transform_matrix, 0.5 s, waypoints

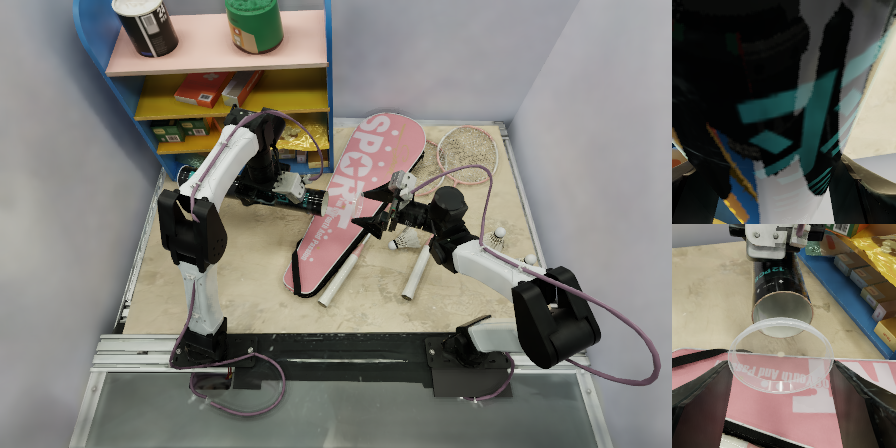R 288 -46 221, 33 94 0, 94 -33 9, 66. L 371 226 156, -1 3 -100, -97 25 2, 66. Camera -166 10 954, 49 0 -87, 1 -100 0
right matrix: -0.081 0.940 0.332 0.288 0.032 -0.331 0.943 -0.046 0.996 0.087 -0.003 0.221; gripper: 0.066
left matrix: -0.251 -0.968 -0.012 0.371 -0.967 0.251 0.034 0.226 -0.030 0.021 -0.999 0.156; gripper: 0.066

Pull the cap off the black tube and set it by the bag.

right matrix: 0.240 0.902 0.359 0.245 0.494 -0.431 0.755 -0.060 0.836 -0.004 -0.549 0.128; gripper: 0.026
left matrix: -0.251 -0.968 -0.017 0.371 -0.968 0.251 0.009 0.219 -0.005 0.019 -1.000 0.155; gripper: 0.025
